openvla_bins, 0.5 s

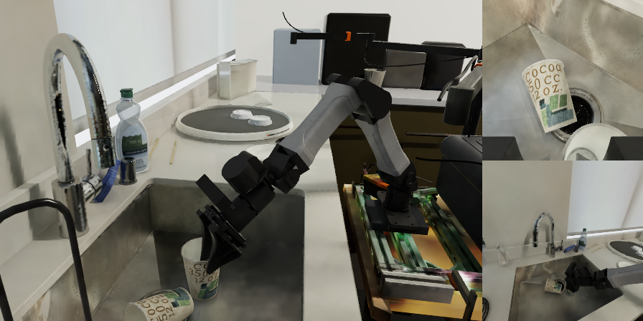R -66 213 763, -72 68 -10, -48 -40 78, 29. Camera 403, 1 -93 -36

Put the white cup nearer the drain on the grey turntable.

128 128 127 127 127 128 13
